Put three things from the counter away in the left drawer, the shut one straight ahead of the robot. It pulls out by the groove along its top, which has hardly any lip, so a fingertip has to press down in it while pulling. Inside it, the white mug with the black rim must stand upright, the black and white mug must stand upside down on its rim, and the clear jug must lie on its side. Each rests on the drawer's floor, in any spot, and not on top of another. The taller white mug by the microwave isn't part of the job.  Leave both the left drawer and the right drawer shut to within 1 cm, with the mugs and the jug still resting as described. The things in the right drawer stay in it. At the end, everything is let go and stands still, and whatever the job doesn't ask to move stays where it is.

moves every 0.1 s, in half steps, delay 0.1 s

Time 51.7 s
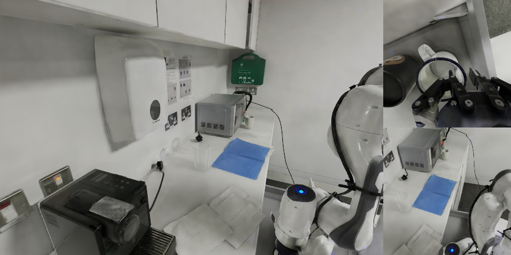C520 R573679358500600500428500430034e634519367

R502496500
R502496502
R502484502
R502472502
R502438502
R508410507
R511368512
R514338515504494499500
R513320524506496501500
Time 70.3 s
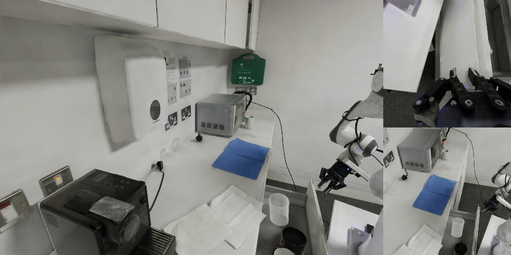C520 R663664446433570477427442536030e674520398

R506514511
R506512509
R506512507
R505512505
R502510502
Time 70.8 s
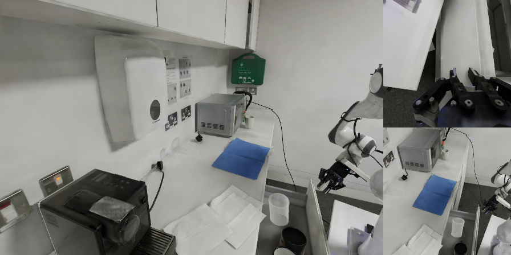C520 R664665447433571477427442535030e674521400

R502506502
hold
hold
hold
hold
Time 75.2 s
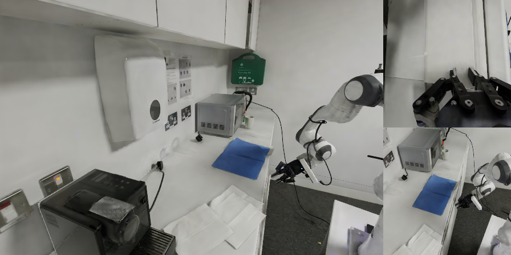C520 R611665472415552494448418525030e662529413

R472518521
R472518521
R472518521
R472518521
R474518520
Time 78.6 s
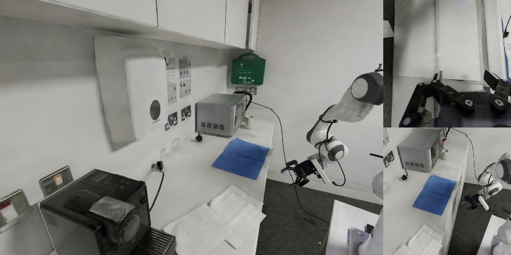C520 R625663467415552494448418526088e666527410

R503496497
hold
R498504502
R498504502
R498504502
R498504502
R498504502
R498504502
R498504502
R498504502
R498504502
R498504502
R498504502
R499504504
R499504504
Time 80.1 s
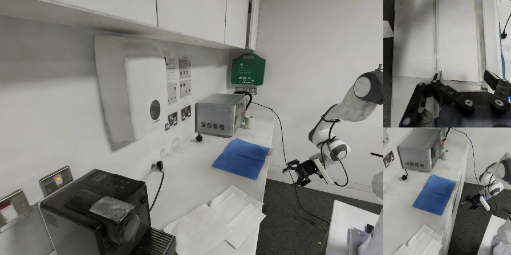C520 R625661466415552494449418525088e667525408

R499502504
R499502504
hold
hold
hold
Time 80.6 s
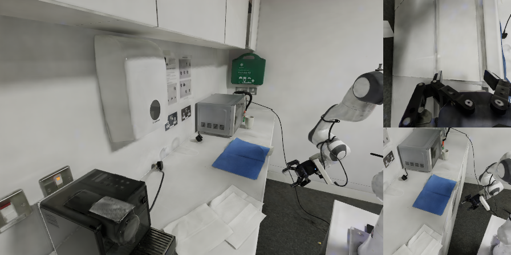C520 R625662466415552494449418526088e667526409

hold
hold
hold
hold
hold
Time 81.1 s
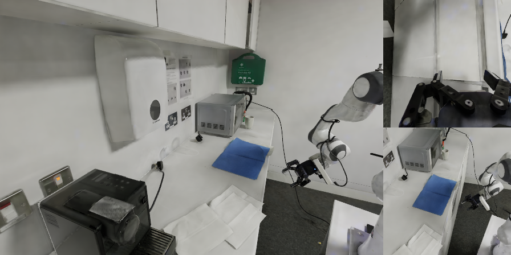C520 R625662466415552494449418525088e667526409

hold
hold
hold
hold
hold
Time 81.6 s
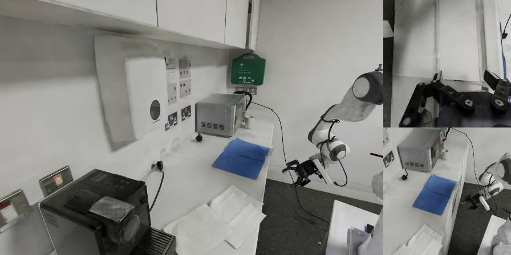C520 R625662466415552494449418525088e667526409

hold
hold
hold
hold
hold
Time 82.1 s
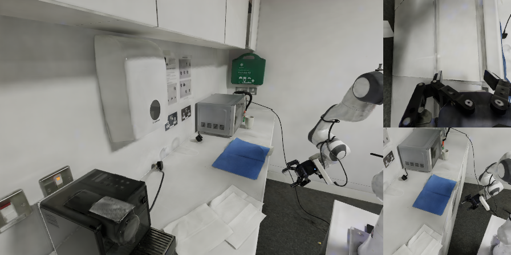C520 R625662466415552494449418525088e667526409

done
